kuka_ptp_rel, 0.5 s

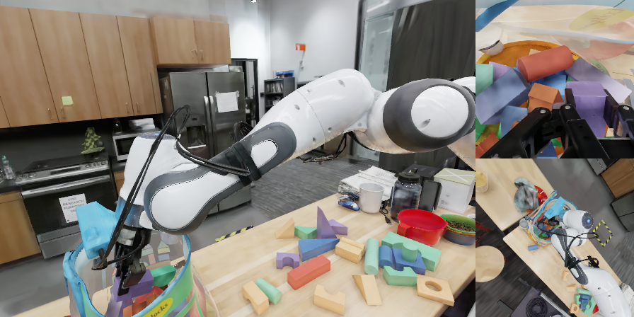R joints 33 47 20 -72 -10 138 138, 554 626 198, 14 35 -92, 99 2 16, 32. Camera 59 635 585, 79 -55 -28, -59 -81 -7

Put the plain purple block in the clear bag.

PTP_REL {A1 0.11, A2 0.57, A3 -0.03, A4 0.55, A5 -0.16, A6 -0.10, A7 -0.34}
GRIP(0.0)
